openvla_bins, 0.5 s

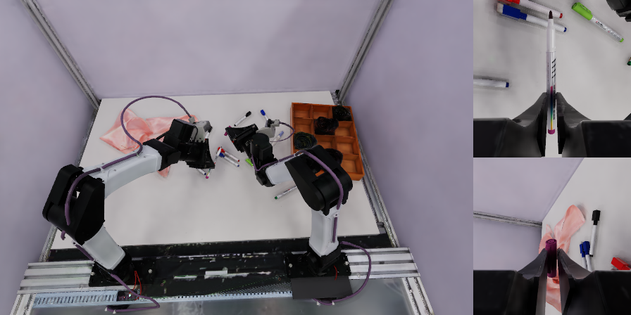R -23 -102 921, -39 -72 57, 33 47 82, 11. L -92 24 891, 55 5 83, 83 8 -56, 9. Camera 864, 0 -54 -84

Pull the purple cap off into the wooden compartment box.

127 128 128 128 129 127 0 128 127 127 129 128 128 0
